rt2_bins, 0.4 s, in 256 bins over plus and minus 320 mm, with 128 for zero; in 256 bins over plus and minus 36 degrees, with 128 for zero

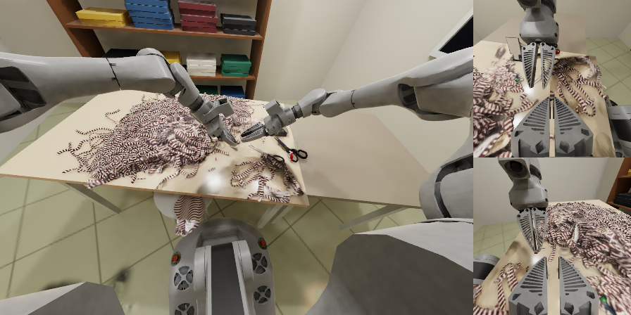R 544 -144 114, 6 80 -59, 99 -12 -7, 29. L 506 -89 118, -1 -59 -81, -100 1 0, 7. Base. Head -10 51. Camera 47 13 592, 61 -16 -77, -15 -98 9

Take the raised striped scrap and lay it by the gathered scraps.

0 113 131 136 147 114 149 190 128 128 128 128 128 128 248 128 128 128 128 128
